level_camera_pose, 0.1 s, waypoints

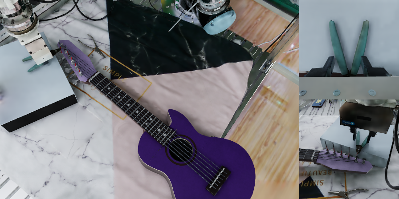R -304 677 505, 5 100 3, -55 0 83, 45. Camera 758, 5 88 47, 100 -6 0
R424669376505600503445500583045

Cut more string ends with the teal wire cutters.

R424670375501600501445500583058
